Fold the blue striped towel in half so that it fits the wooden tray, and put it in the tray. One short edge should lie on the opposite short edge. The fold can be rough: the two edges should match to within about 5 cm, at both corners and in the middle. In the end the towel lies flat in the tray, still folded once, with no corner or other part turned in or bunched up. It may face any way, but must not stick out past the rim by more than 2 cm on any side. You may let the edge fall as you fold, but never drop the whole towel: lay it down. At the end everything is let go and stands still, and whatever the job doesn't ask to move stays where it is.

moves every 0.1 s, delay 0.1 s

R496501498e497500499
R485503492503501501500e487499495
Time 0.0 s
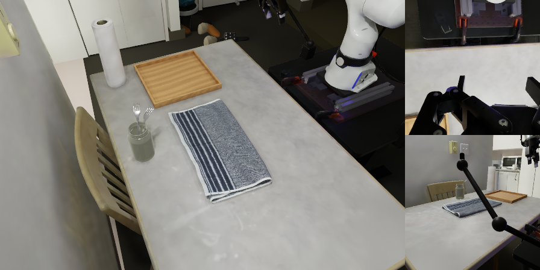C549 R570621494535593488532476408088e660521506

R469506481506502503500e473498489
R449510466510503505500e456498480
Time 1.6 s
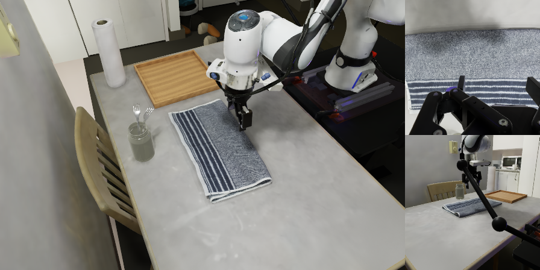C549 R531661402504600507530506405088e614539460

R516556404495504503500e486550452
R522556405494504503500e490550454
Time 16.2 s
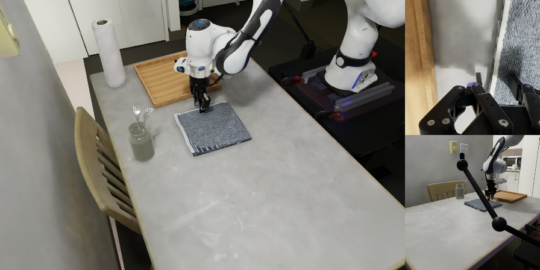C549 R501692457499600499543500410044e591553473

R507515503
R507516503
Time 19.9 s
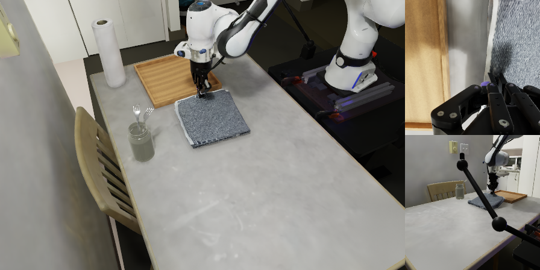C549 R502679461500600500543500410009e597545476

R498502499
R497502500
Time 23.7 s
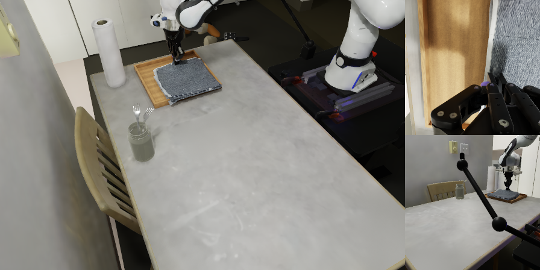C549 R474680519499600503549503413009e581563497

R483505524496497499491
R485507519496497499491
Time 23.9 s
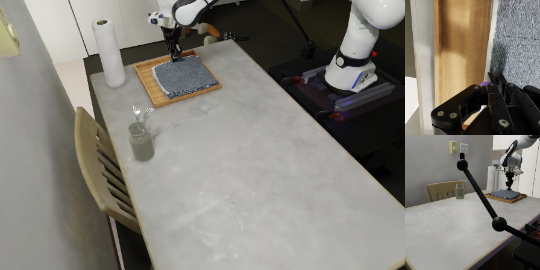C549 R471680525499600503549503413009e579567500

R487508513496497499491
R489508511496498499491
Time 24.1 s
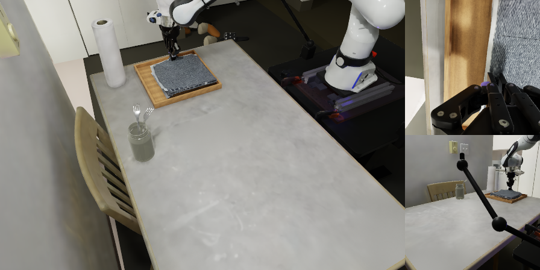C549 R470682529499600503549503413009e578570502

R490507510496498499491
R491506509496498499491
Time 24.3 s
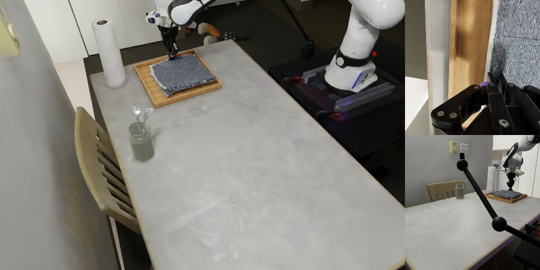C549 R468683531499600504549504413009e577574503

R493504507496498499491
R493503506495498499491
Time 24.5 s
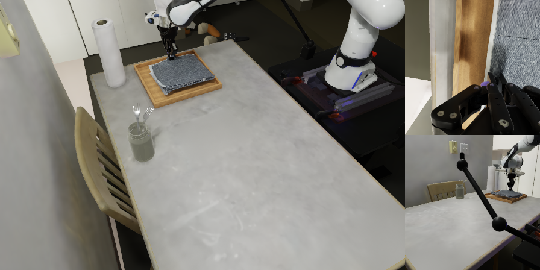C549 R467684533499600504549504413009e576576504

R494503506495498499491
R495503506495497499491
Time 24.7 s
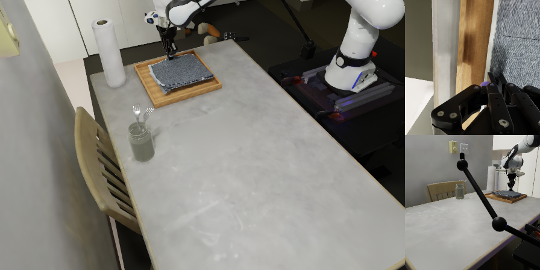C549 R466685534499600504549504413009e576577505

R495503505496497499491
R497502501496497499491
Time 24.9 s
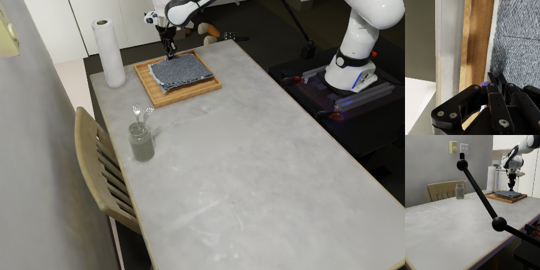C549 R466685536499600504549503413009e575579505

R498500498496498500491
R499499497495498500491
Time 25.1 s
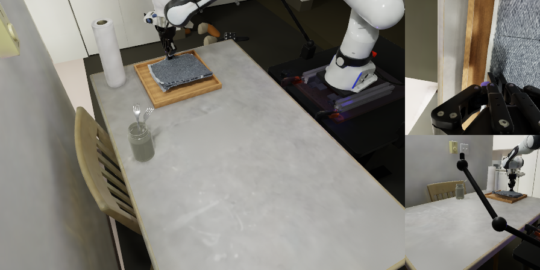C549 R465686536500600504549503413009e575580506

R499498497495498500491
R499498497495498500491
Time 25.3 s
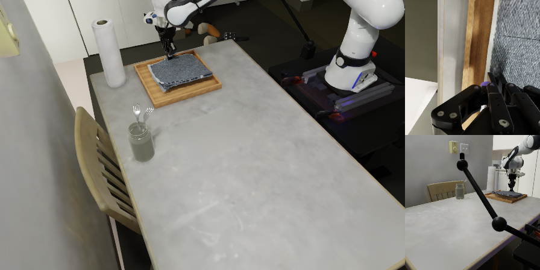C549 R465686536499600503550503413009e575580506

R500498498496498499491
R500499498
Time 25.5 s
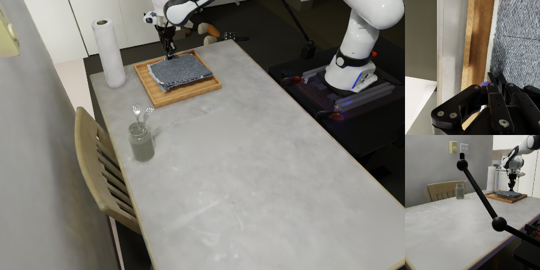C549 R465685536499600501550501414009e575581507

hold
hold
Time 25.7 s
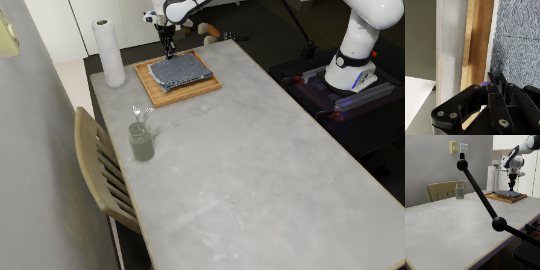C549 R465685536500600500551500414009e575581507

hold
hold
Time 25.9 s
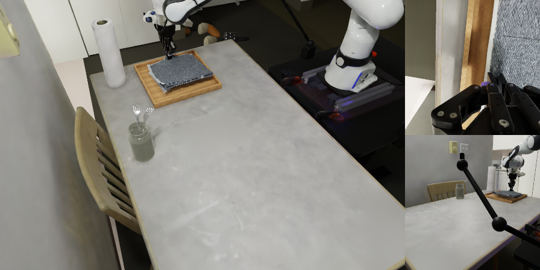C549 R465685536500600499551499414009e575581507

hold
hold
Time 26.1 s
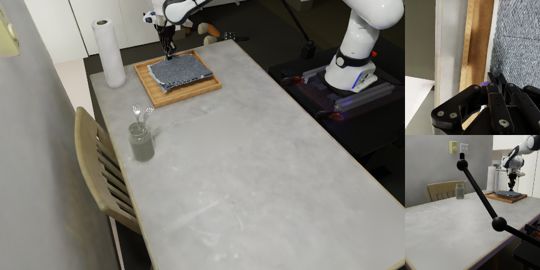C549 R465685536500600499551499414009e575582507

hold
R501499500501501500527
R501500500501501500527
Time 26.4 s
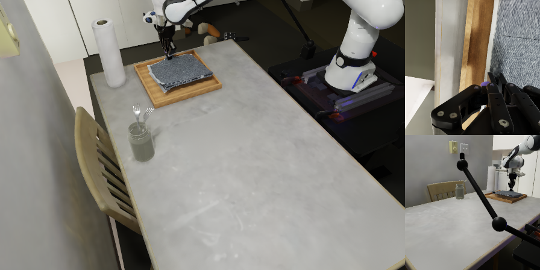C549 R465685536500600499551499414010e575582507

R501500500501501500526
R501500500501501500517
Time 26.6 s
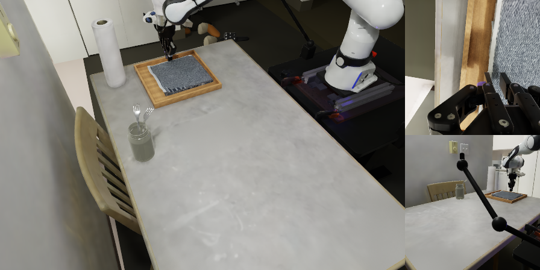C549 R465685536500600499551499414024e575582507

R501500500501501500508
hold
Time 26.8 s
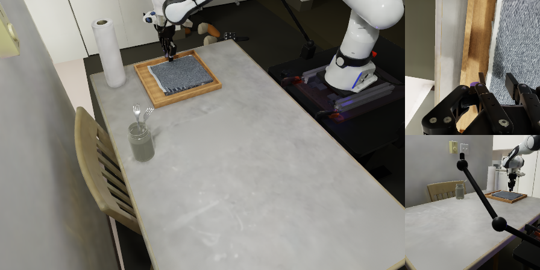C549 R465685535500600499551499414036e575582507

hold
hold
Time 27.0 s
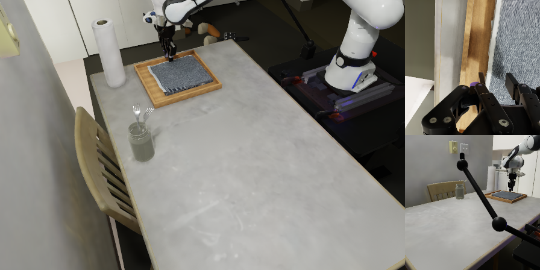C549 R465685535500600499552499414036e575582507

R501500502
R501500502
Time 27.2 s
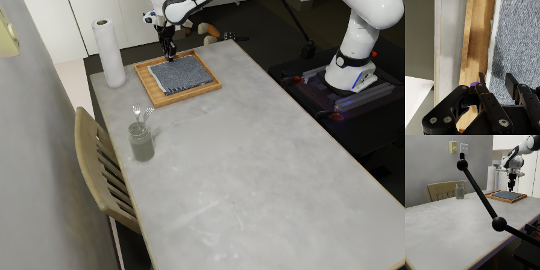C549 R465685535500600499551500414036e575582507

hold
hold
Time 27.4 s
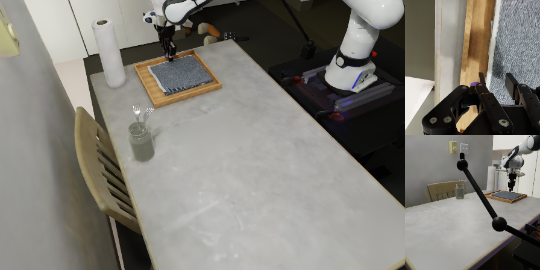C549 R465685535500600500551500414036e575582507

R501480500500500500512
R501459499500499500512
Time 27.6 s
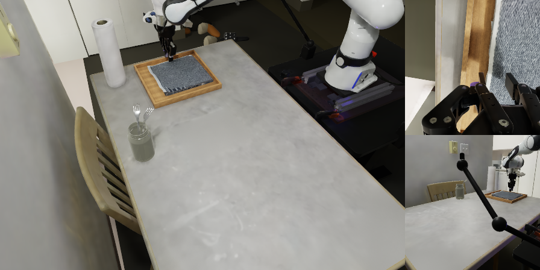C549 R465685536500600500551500414037e575581507

R503440495500499500529
R508428491499499499520
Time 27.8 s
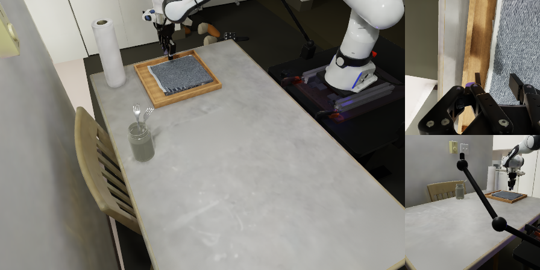C549 R463679536499600500551501414048e576579507

R513424486499500498540
R518426484500500498532
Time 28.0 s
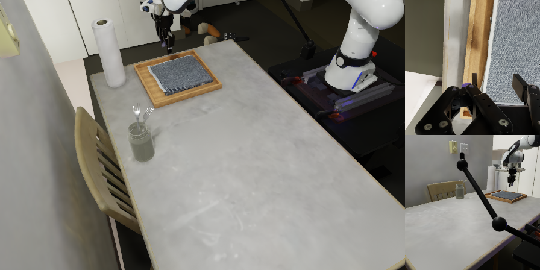C549 R463671535498600500551501414060e577575506

R517449487500500498524
R516472492500499497515
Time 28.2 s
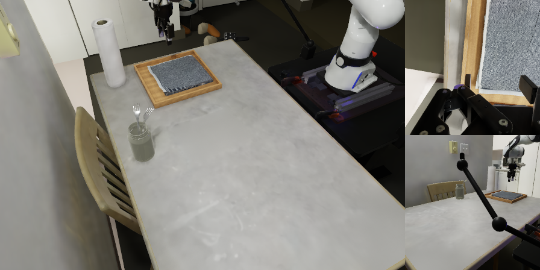C549 R463658532497600499551501414082e579568505

R515491497500499497506
R512501501501499497500
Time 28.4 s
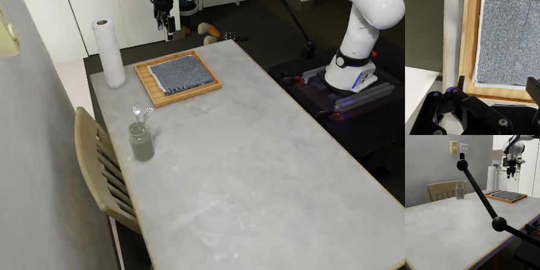C549 R464655531497600499551500414089e581565504

R510503502
R507500502
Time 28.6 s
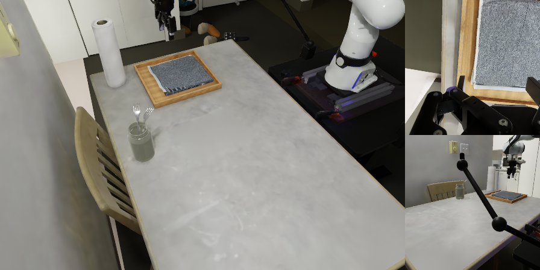C549 R466656531499600499551500414088e581565504

R504497501
R502495499
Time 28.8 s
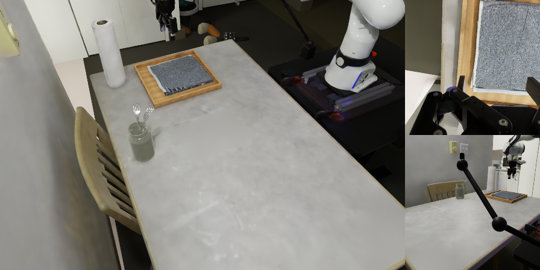C549 R467657531500600500551500414088e581565504

R502495498
R501497498
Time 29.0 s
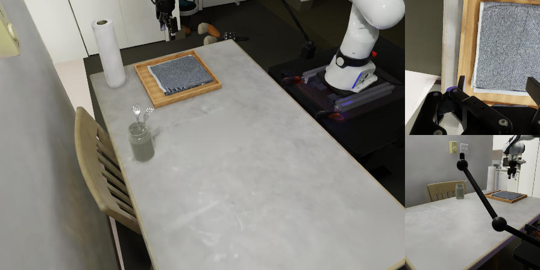C549 R467656531500600500551500414088e581564504

R501499498
hold
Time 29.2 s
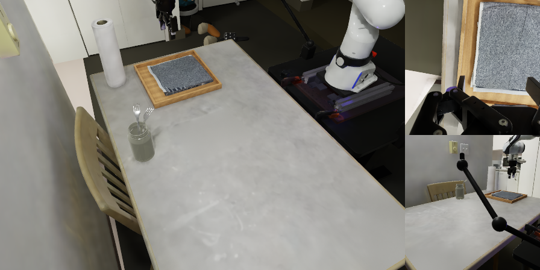C549 R467655531500600500551501414088e581564504

hold
hold
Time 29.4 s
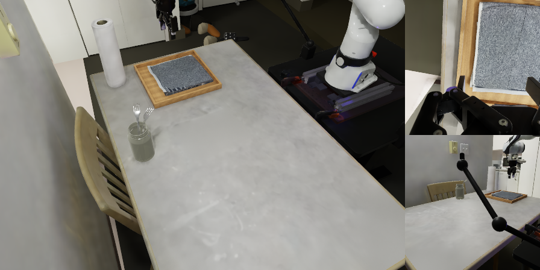C549 R467655531500600500551500414088e581563504

hold
hold
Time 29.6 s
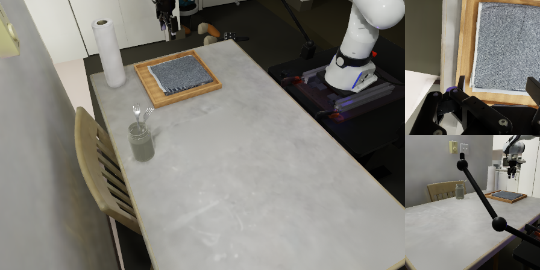C549 R467655531500600500551500414088e581563504

hold
hold
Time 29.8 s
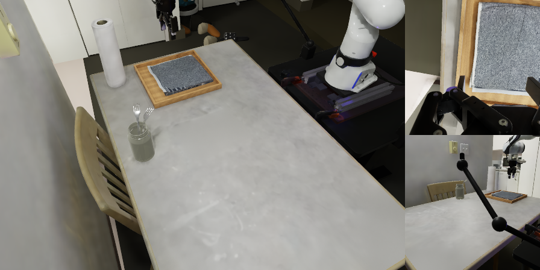C549 R467655531500600500551500414088e581563504

hold
hold
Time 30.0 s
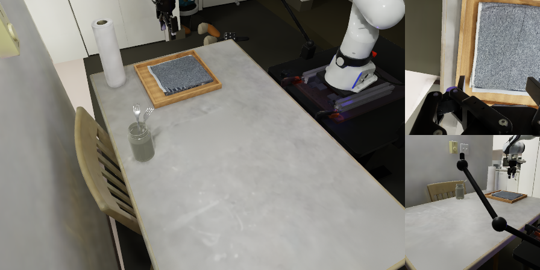C549 R467655531500600500551500414088e581563504

hold
hold
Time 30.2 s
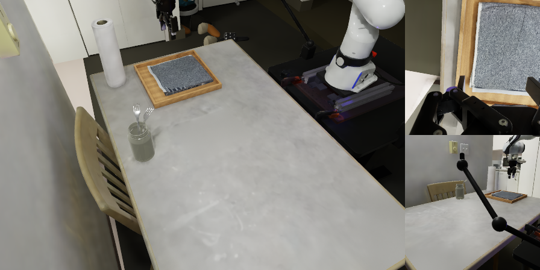C549 R467655531500600500551500414088e581563504

hold
hold
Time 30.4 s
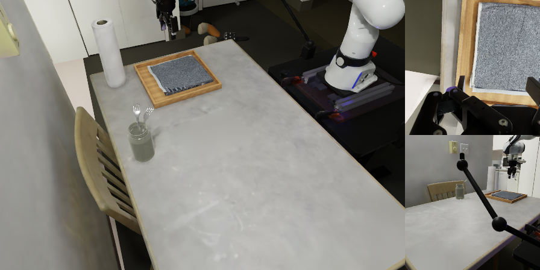C549 R467655531500600500551500414088e581563504

hold
hold
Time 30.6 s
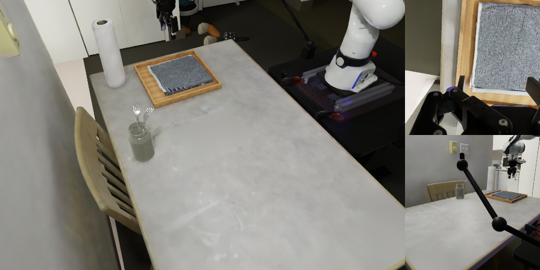C549 R467655531500600500551500414088e581563504

done
